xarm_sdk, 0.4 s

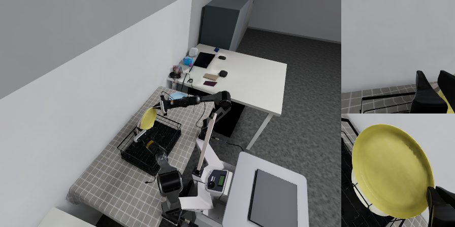R 368 -179 283, 88 29 -39, 48 -57 67, 2. L 363 50 286, 94 -34 -4, -32 -93 18, 26. Camera -91 502 1101, 30 -61 -73, -89 -45 1
right.set_servo_cartesian([368.1, -179.2, 283.4, 120.1, -39.3, 88.0])
right.set_gripper_position(19)
left.set_servo_cartesian([362.6, 49.7, 286.4, 102.6, -79.5, 57.9])
left.set_gripper_position(219)

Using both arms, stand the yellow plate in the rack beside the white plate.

right.set_servo_cartesian([367.2, -177.0, 261.6, 120.5, -38.4, 87.6])
right.set_gripper_position(0)
left.set_servo_cartesian([362.6, 49.7, 286.3, 102.6, -79.5, 58.0])
